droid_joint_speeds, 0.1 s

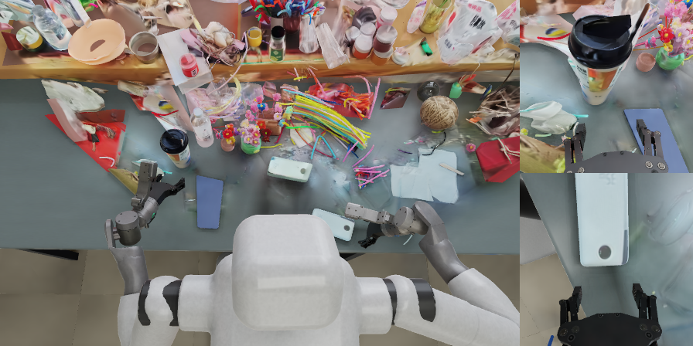R joints -37 63 2 -119 -7 34 55, 215 -304 51, 7 23 -97, 95 -32 0, 72. L joints 30 19 -25 -117 -17 42 -31, 374 325 119, 75 -25 -61, -21 -97 14, 72. Camera 5 47 1256, 32 -1 -95, 0 -100 1

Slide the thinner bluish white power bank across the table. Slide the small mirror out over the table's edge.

[0.00, 0.00, 0.00, 0.00, 0.00, 0.00, 0.00, 0.00, -0.37, -0.01, 0.85, 0.09, -0.10, 0.36, 0.97, 0.00]
